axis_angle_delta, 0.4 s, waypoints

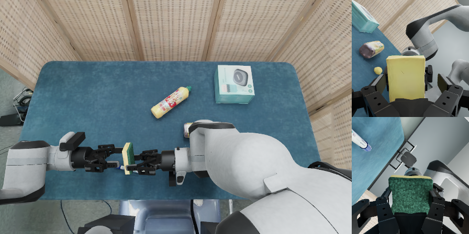R 303 138 147, -11 99 -2, -64 -6 77, 54. L 317 175 174, 9 -100 -2, -64 -7 76, 85. Camera 222 -16 853, 36 1 -93, 7 -100 1

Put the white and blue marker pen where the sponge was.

right position: 1.2 -7.0 -0.3; rotation: -0.94 -0.28 0.19 25.8; gripper: 1.4
left position: -0.5 1.4 -2.3; rotation: 0.80 -0.37 -0.48 27.0; gripper: 8.5
